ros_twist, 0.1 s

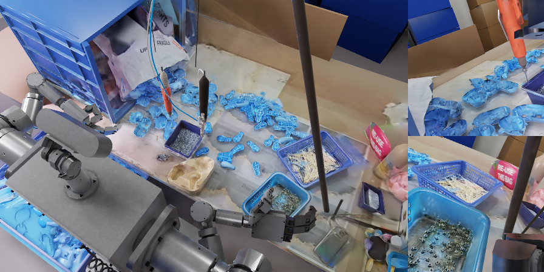R 384 -411 231, 92 7 -38, 5 96 28, 124, tips -60 -28 152, -103 -170 146, -79 -190 142, -6 -90 64. L 363 432 235, 93 1 -36, 1 -100 1, 129, tips -62 47 147, -95 192 126, -74 219 119, -11 105 32. Camera -97 -384 1211, 49 31 -82, 52 -85 -1

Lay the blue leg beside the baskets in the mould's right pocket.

right_twist: {linear: {x: 0.190, y: 0.161, z: -0.024}, angular: {x: -0.27, y: 0.35, z: 0.76}}
right_gripper: {position: 0.124}
right_thumb: {thumb_x: 0.000, thumb_y: 0.000, thumb_z: 0.000}
right_index: {index_x: 0.000, index_y: 0.000, index_z: 0.000}
right_middle: {middle_x: 0.000, middle_y: 0.000, middle_z: 0.000}
right_ring: {ring_x: 0.000, ring_y: 0.000, ring_z: 0.000}
left_twist: {linear: {x: 0.000, y: 0.000, z: 0.000}, angular: {x: 0.00, y: 0.00, z: 0.00}}
left_gripper: {position: 0.129}
left_thumb: {thumb_x: 0.000, thumb_y: 0.000, thumb_z: 0.000}
left_index: {index_x: 0.000, index_y: 0.000, index_z: 0.000}
left_middle: {middle_x: 0.000, middle_y: 0.000, middle_z: 0.000}
left_ring: {ring_x: 0.000, ring_y: 0.000, ring_z: 0.000}
